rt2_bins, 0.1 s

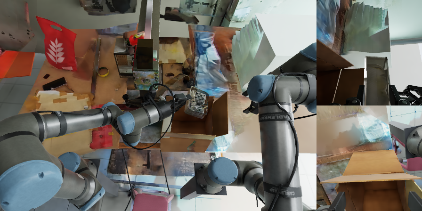R 239 -419 402, 5 24 -97, -98 19 0, 87. L 265 -176 378, 55 -82 -18, 3 -20 98, 37. Camera -180 -42 1030, 53 -1 -85, 3 -100 3

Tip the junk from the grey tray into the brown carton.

0 128 128 128 128 128 128 2 128 126 118 142 116 117 176
